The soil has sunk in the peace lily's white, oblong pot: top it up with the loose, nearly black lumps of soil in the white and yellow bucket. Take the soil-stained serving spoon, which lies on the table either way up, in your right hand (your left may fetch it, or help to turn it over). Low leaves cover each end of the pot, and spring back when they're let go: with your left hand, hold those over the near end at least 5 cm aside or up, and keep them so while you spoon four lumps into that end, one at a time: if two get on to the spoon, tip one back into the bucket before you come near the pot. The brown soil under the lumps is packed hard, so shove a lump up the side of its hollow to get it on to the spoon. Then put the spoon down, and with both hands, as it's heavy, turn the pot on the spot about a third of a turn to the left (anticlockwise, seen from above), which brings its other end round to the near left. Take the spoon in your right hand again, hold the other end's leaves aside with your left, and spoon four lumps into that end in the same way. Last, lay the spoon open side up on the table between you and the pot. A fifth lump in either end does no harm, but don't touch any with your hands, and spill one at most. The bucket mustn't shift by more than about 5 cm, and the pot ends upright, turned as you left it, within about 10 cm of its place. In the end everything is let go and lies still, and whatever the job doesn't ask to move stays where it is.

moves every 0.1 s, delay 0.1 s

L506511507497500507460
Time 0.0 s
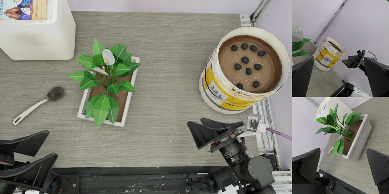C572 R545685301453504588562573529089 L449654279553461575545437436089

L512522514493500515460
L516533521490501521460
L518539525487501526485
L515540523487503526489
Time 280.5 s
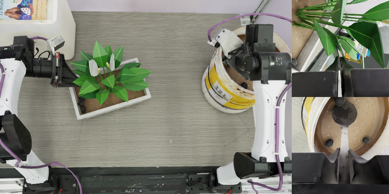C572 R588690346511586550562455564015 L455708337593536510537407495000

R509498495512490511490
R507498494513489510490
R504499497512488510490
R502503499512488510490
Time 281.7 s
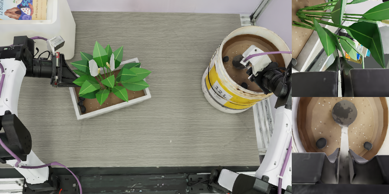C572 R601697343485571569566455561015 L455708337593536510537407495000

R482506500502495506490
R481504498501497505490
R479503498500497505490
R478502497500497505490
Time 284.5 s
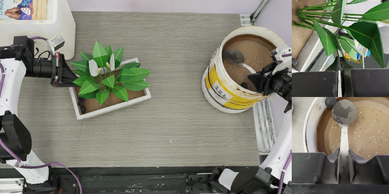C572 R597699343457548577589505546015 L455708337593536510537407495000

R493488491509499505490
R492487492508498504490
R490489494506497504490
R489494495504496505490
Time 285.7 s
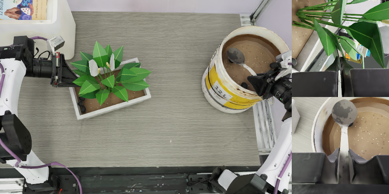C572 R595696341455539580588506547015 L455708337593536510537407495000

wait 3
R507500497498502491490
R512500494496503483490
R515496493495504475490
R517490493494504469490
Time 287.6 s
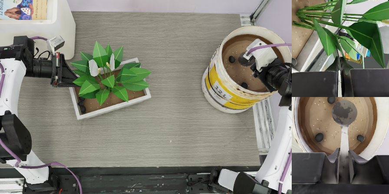C572 R601687340493573568567453557015 L455708337593536510537407495000

R505497503494498488490
R506498502495499491490
R506499500496500493490
R506500499496501494490
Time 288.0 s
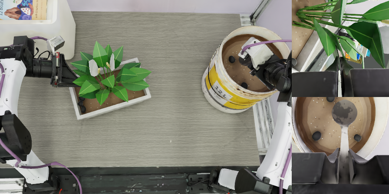C572 R601686342496575566563450560015 L455708337593536510537407495000

R506500499497501494490
R505500499497501495490
R505499500497500495490
R504500500498500496490
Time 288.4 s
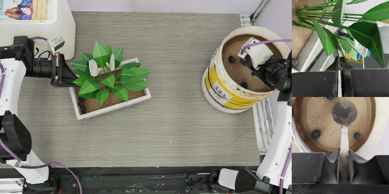C572 R601686341498576565562450561015 L455708337593536510537407495000

R503500500498500497490
R502501499
R500501499
hold
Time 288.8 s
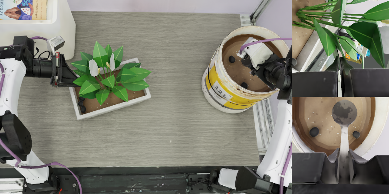C572 R602686341500577563560449562015 L455708337593536510537407495000

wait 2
R500507502502500500490
R500515503
R500520503
R500517502
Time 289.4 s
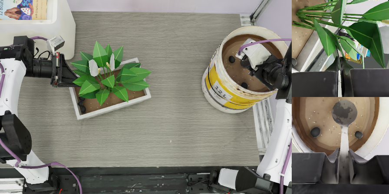C572 R602690341500579561560451563015 L455708337593536510537407495000

R499505503505500499490
R496499502505501499490
R492499504503501500490
R489500505503501500490
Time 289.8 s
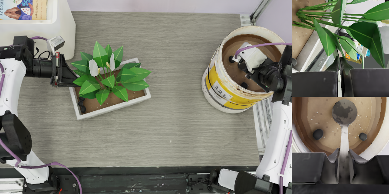C572 R601694341500579562560451563015 L455708337593536510537407495000

R488500505503502501490
R490500504503503501490
R492500503503503501490
R493500502502503501490
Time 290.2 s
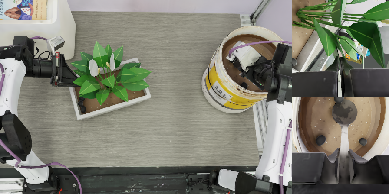C572 R598694343500578562558450564015 L455708337593536510537407495000

R493500502502503501490
R492501502502502501490
R493501501502502502490
R496501501502502502490
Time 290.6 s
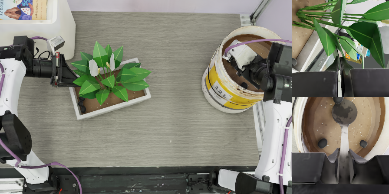C572 R595694344500578562558449564015 L455708337593536510537407495000

R498501500502503502490
R499501500502502501490
R499501500502502501490
R499501500502502501490
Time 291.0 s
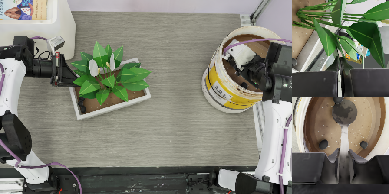C572 R595694344500578562558449563015 L455708337593536510537407495000

R500501499502502501490
R500500499
hold
hold
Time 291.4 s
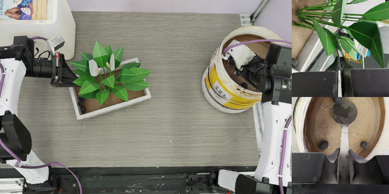C572 R594694344500577563560449562015 L455708337593536510537407495000

hold
R502500499502499503490
R504501498503497506490
R507502497504497508490
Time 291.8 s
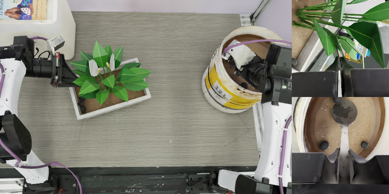C572 R594694344500577564560449561015 L455708337593536510537407495000

R508502497505496509490
R507503498505495509490
R505503499505494509490
R505503500505494509490
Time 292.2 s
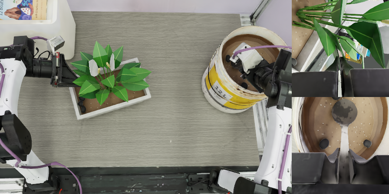C572 R598696342494574566565452559015 L455708337593536510537407495000

R505504501505494508490
R499504502505495507490
R494504503504496506490
R489505504503496506490
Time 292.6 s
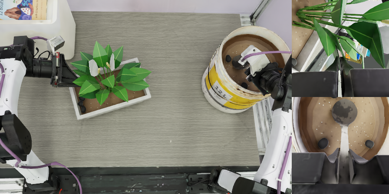C572 R600697342488571569568455558015 L455708337593536510537407495000

R487506505502497506490
R486505505501497506490
R485504504500497505490
R484503503500497504490
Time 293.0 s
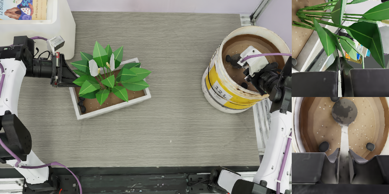C572 R598698343487569571569455557015 L455708337593536510537407495000

R484502503500497504490
R485501502499498503490
R486500502499498503490
R489499502
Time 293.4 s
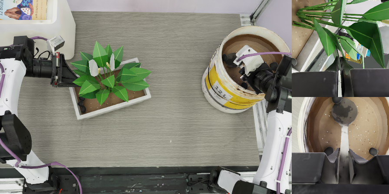C572 R594699344484569571569456558015 L455708337593536510537407495000

R490499501
R489499501
R488498501499499504490
R488498501499499506490
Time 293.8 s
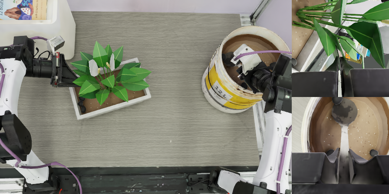C572 R593698344485568571569456557015 L455708337593536510537407495000

R488497501499499508490
R486495502500498509490
R485494503500497510490
R486494502501497514490
